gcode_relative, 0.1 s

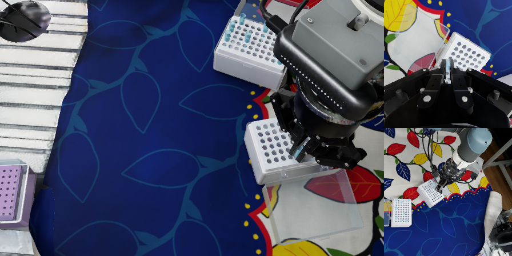R 572 -6 77, 0 0 -100, 71 -70 0, 9. Camera 706 218 564, 3 -45 -89, -100 -7 0

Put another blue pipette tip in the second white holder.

G91 G1 X0.4 Y0.3 Z6.2 A0.0 B0.0 C0.0 S0.0
